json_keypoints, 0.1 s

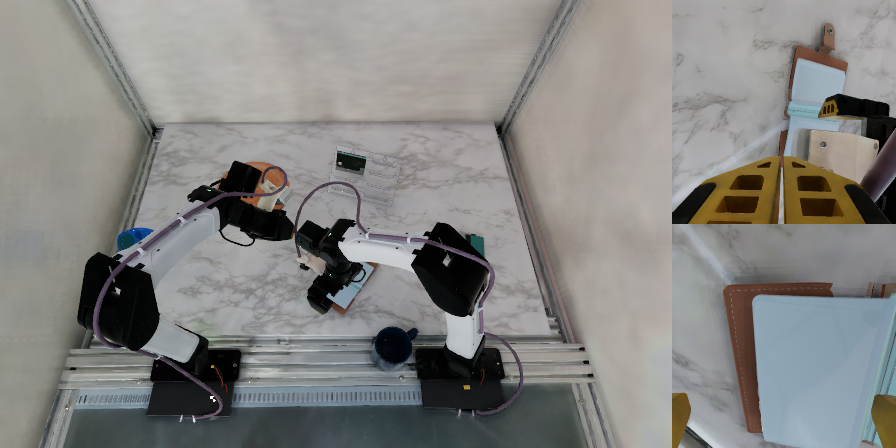R 170 -13 29, -12 7 -99, 80 -58 -14, 92. L 274 91 143, 11 -62 -78, -36 -75 55, 0. Camera -173 -10 954, 51 -1 -86, -1 -100 1
{"right": {"points": [183.9, -21.5, 147.7, 125.0, 19.6, 36.5, 214.5, -45.9, 21.2]}, "left": {"points": [260.7, 165.2, 235.9, 270.0, 83.3, 148.1, 277.1, 98.4, 137.1]}}

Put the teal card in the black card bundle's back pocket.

{"right": {"points": [191.8, -35.3, 168.7, 135.6, 7.6, 56.6, 226.4, -57.1, 42.7]}, "left": {"points": [260.6, 165.4, 235.9, 269.9, 83.3, 148.3, 277.1, 98.3, 137.2]}}
